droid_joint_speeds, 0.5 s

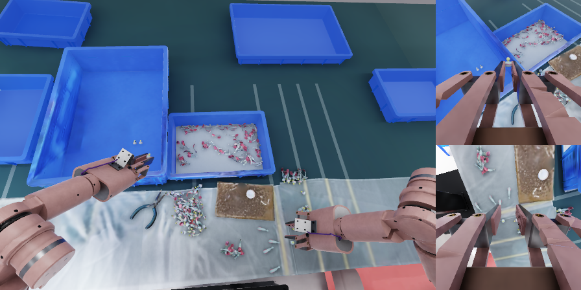R joints -35 84 73 -80 39 115 -32, 427 -136 121, 7 19 -98, 97 -25 2, 26. L joints -129 -82 111 -98 -23 84 -10, 626 247 179, 56 -34 -75, -56 -83 -4, 10. Camera 388 105 755, 43 -8 -90, -6 -100 6

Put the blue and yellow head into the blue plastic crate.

[-0.12, 0.01, -0.18, 0.07, -0.18, 0.05, 0.15, 0.68, -0.25, -0.16, 0.00, 0.89, 0.48, -0.26, -0.60, 1.00]
